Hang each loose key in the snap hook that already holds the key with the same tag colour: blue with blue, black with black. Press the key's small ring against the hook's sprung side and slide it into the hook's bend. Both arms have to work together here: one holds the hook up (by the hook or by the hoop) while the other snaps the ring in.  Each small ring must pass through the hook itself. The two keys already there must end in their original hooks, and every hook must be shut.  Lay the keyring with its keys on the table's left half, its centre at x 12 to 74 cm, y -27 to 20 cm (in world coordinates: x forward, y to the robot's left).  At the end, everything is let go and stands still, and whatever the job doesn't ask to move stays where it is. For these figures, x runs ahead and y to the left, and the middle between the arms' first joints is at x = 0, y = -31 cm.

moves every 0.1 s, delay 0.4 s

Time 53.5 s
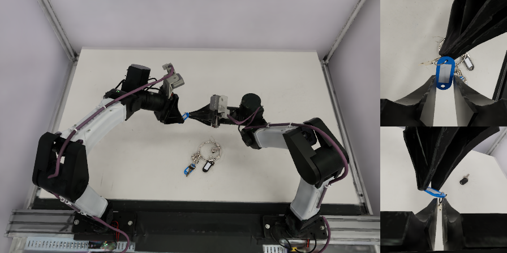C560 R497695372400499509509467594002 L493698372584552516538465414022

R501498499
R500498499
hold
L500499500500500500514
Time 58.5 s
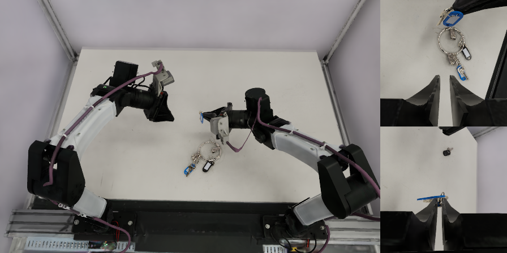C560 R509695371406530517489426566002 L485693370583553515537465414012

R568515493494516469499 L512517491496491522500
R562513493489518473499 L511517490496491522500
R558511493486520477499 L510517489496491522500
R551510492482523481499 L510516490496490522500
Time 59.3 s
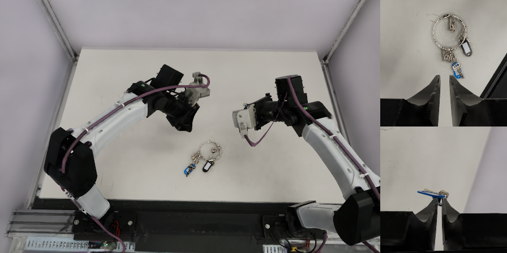C560 R545687374439567542474433570002 L500700363559580513549477416012

R546514488473530489499 L506514488498491521500
R545513487473530489499 L504515488498492520500
R544512486473530489499 L503515489498492520500
R545512485473530489499 L501516490499493517500
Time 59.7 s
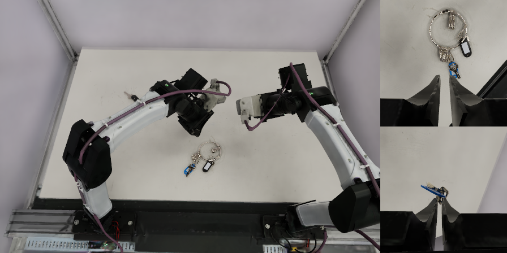C560 R556687375457581540484449585002 L506705361544589513556484419012

R544511483473530489499 L499516490500494515500
R533509483479523491499 L496517491500495513500
R522508482485515493499 L497516493501495511500
R512507482490508495499 L497517496501496508500
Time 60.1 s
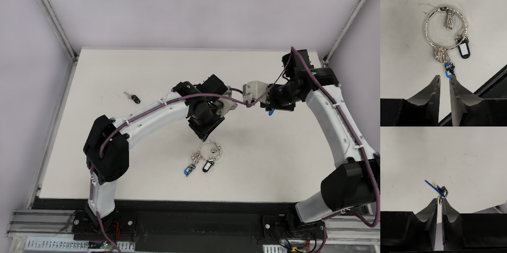C560 R567688376474591531504469595002 L511709358529595512561491421012

R508505485493505496499 L497518496502497506500
R507504489495504497499 L497520497502497505500
R506504491496504497499 L497524497502498504500
R505503493496503498499 L496521496502498504500
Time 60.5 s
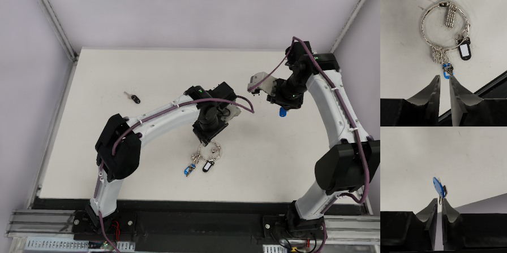C560 R575690375484597521521483596002 L512715357519598511563496423012

R504503495497502499499 L496516495502498504500
R502503496 L497510496502498504500
R501502499 L497507496502498504500
R501502500 L497507495501499504500
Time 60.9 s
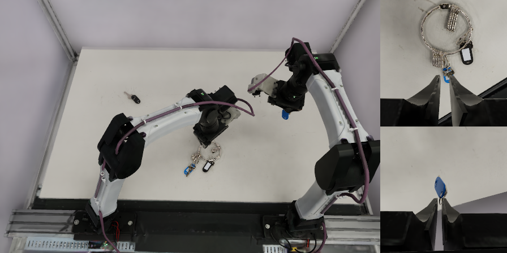C560 R576690373487597518523485596002 L512719357518598511564497423012

R500502500 L496507495501499504500
R500502500 L496507495501499504500
R500502500 L496505497500499503500
R500502500 L497502499
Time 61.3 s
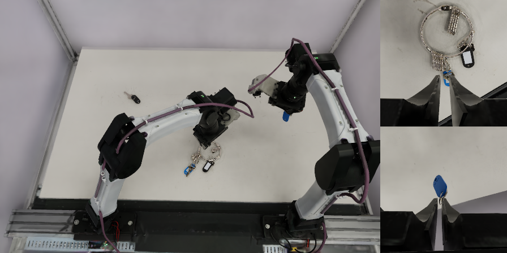C560 R577690372488598516524487596002 L512720357518598512565497424012

hold
R499502500
hold
hold
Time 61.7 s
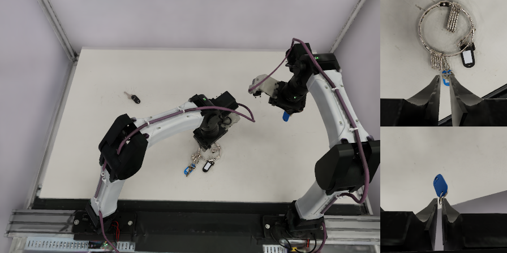C560 R577690372488598516525487596002 L511722355515598512565499424012

hold
hold
hold
hold
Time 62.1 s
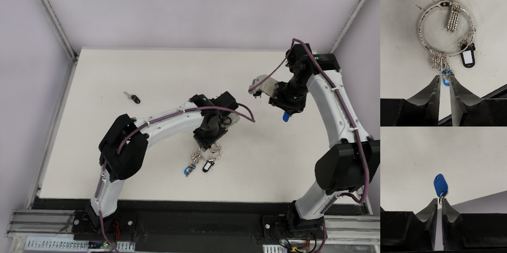C560 R577690372488598516525487596002 L511722355515598512565499424012

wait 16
L499502499494499496500
L497505497488499492500
L496506496482498488500
L496506497479497485500
L499504497478497482500
L502505495477499481500
L504505493477500480500
L506505494477500479500
L505505494477500479500
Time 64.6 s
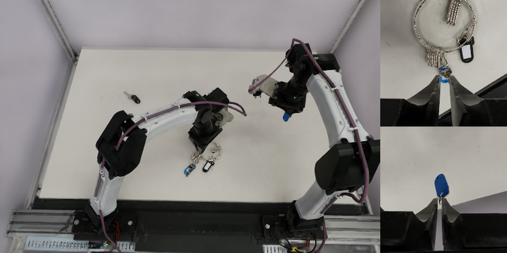C560 R577691372488598516525487596002 L508724354521598498568484428012

L505504494477500479500
L505503494479500479500
L505502494480500480500
L505502495484500483500
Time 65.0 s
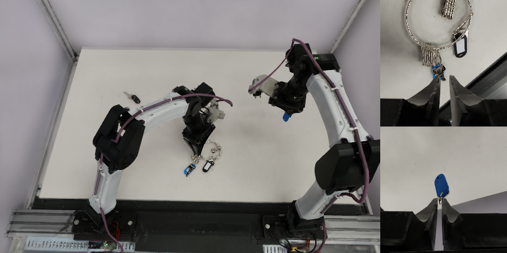C560 R577691372488598516525487596002 L506726353533593481567463436012

L506502497488501485500
L506503498493501488500
L506503500496501490500
L506502502498500492500
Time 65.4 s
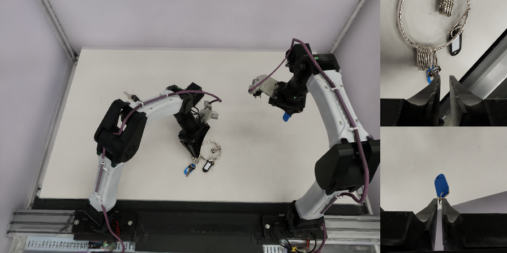C560 R577691372488598516525487596002 L505729351545582464563442448012

L505500503498500493500
L504499503498500493500
L504498503498500494500
L504498503498500494500
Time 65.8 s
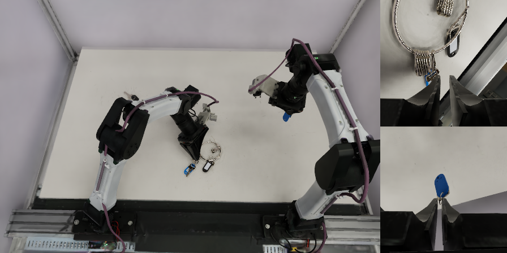C560 R577691372488598516525487596002 L505731350550575457559434453012

L504498503498500494500
L503498503498500495500
L502498503499500496500
L502497502
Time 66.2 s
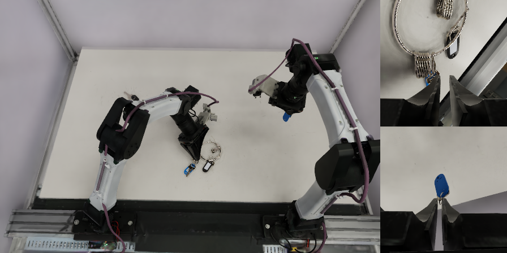C560 R577691372488598516525487596002 L506732350551575457558433453012

L502498501
L502498501
L501499501
hold
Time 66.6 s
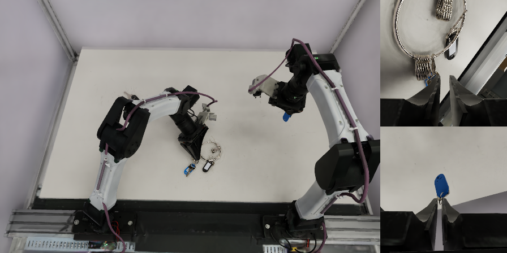C560 R577691372488598516525487596002 L506732350554571456556430455012

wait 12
L500501500
L500503500
L499505499
L498507499
L497508499
L496510498
L494511498
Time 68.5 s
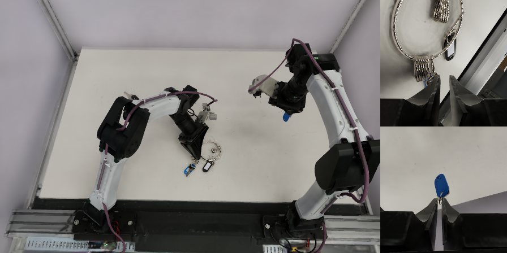C560 R577691372488598516525487596002 L507732350555571456555429455012

L494512497
L493513497
L493513496
L494514495498500502500
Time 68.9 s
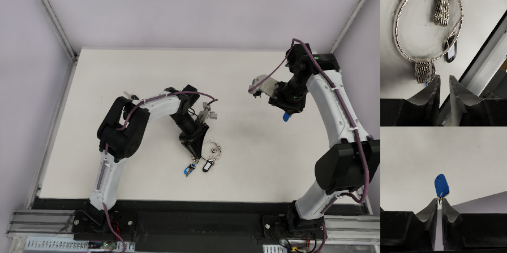C560 R577691372488598516525487596002 L507732351556571457554429454012

L494514494498500502500
L495514493498500502500
L495515492497500503500
L495515491497500503500
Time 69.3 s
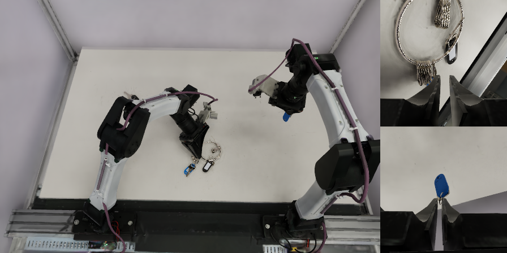C560 R577691372488598516525487596002 L507732352556571457553430453012

L496515490497500503500
L495514490496500503500
L495513489496500503500
L495512490496500503500
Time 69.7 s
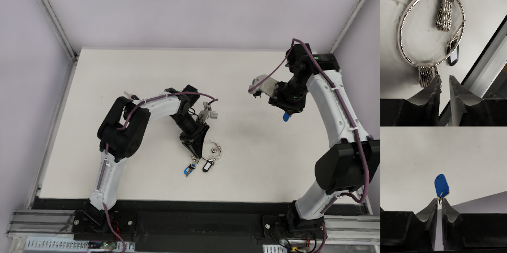C560 R577691372488598516525487596002 L508733352557571458553430452012

L495511490496500503500
L495511490496500503500
L495511489496500503500
L496510490496500503500
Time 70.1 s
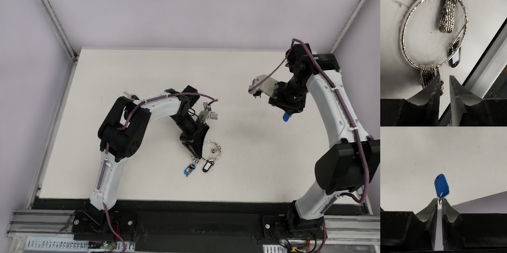C560 R577691372488598516525487596002 L508734352557571458553430452012

L497506494497499502500
L499502498
hold
hold
hold
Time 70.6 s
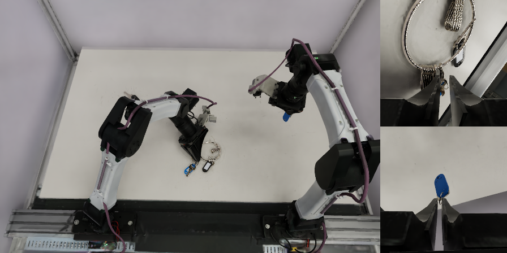C560 R577691372488598516525487596002 L506736350556571456554429454012

hold
hold
hold
hold
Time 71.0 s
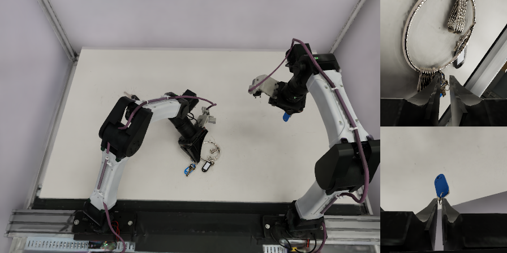C560 R577691372488598516525487596002 L506737350555571456555429455012

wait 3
L500499500501501500489
L500499500501501500489
L500499501501500500495
hold
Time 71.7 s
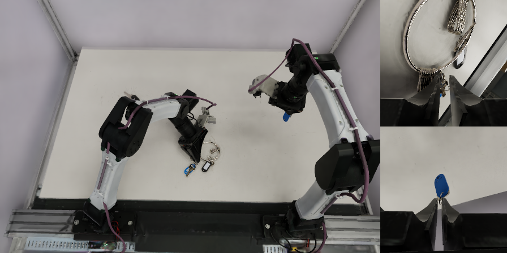C560 R577691372488598516525487596002 L506737350555571456555429455012

hold
hold
hold
hold
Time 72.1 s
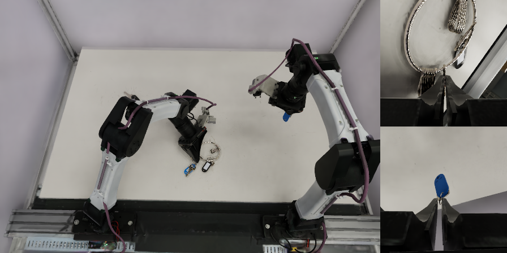C560 R577691372488598516525487596002 L506737350555571456555429455002

hold
hold
hold
hold
L501498500
L501498500
L501498500
L501498500
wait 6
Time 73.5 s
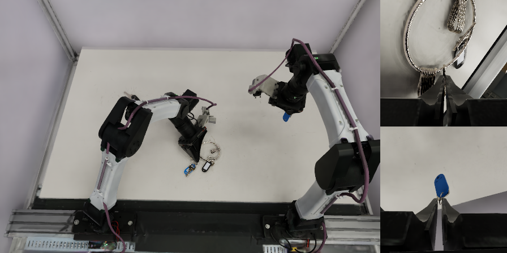C560 R577691372488598516525487596002 L506737350555571457555430455002

L500500500500500500514
L500500500500500500508
L500500500500500500506
hold
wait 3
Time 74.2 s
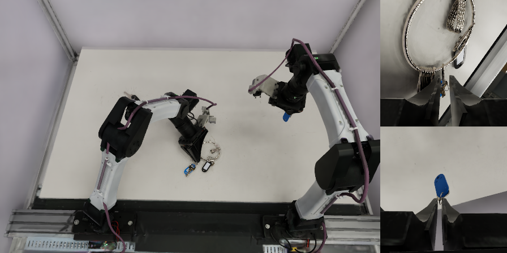C560 R577691372488598516525487596002 L506737350555571457555430455010

hold
hold
L500501499
hold
L499502498
L500502498
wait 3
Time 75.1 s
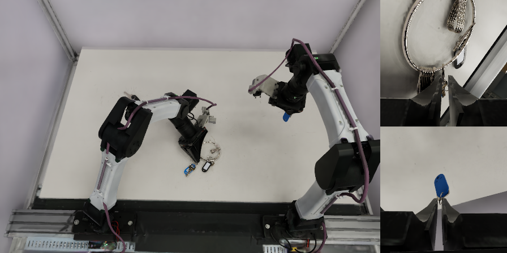C560 R577691372488598516525487596002 L506737350555571457555430455008

hold
hold
L500500500500500500492
L500500500500500500492
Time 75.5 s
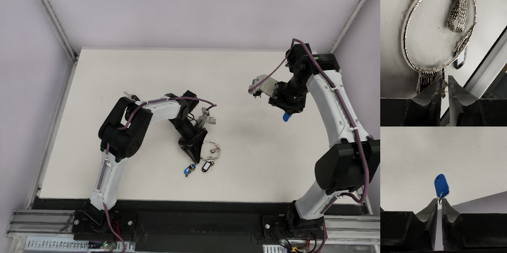C560 R577691372488598516525487596002 L506737349555571457555430455008

hold
hold
hold
hold
hold
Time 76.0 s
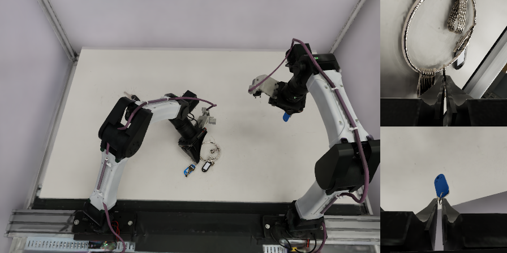C560 R577691372488598516525487596002 L506737349555571457555430455002

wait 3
R497498501505501506499 L500495500
R494496501509502513499 L500490500
R491493501513503519499 L499485501501500501499
R490485503518504523499 L499481501503500502499
R487480507521504524499 L498478503507499504499
R484481508521503525499 L498476505511498505499
R483483510520503526499 L497476508516496507499
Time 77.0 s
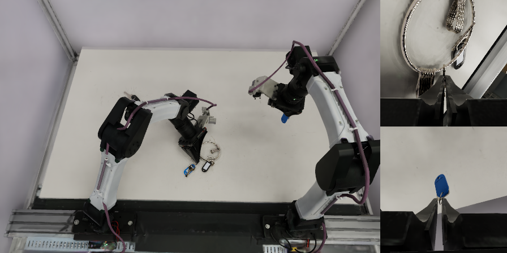C560 R576693371483597516526489596002 L506737349556571457555430454002

R483483511520503527499 L495478508519495509499
R484482511520503527499 L493482509520494511499
R483479512521503527499 L494485512522494511499
R482478511522501526499 L494486515523493511499
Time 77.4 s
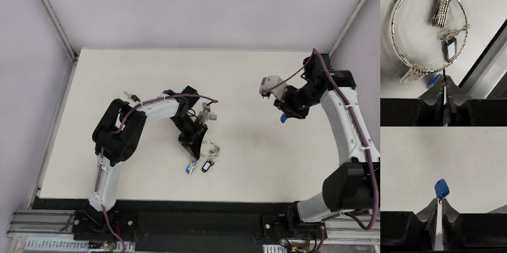C560 R575691370465589531534481592002 L506730350555576464556435449002

R480476512523499524499 L493487517523493511499
R478477511523496521499 L494486518524492511499
R477477511524493517499 L494485520524492510499
R475478511525489514499 L493484521524493507499
